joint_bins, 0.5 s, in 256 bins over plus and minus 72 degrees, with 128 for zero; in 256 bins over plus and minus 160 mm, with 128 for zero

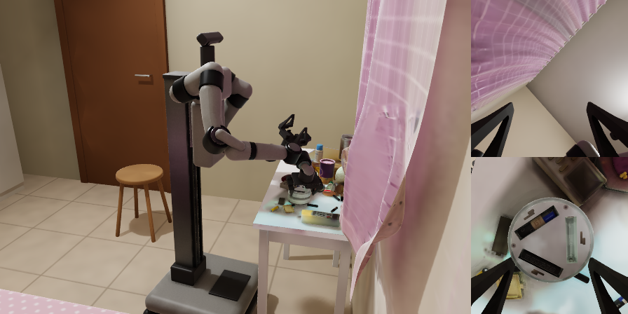R joints -26 35 -44 -98 -25 6 -77, 462 -49 49, -18 35 -92, 88 47 0, 89. L joints 37 10 -5 -125 90 34 -67, 402 88 303, 38 -17 91, -72 56 41, 89. Torso joints 627. Base. Camera 728 -1481 728, -34 88 -34, 93 36 0

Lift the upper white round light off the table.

129 126 126 128 127 130 129 252 128 128 128 128 128 128 128 253 128 128 128 128
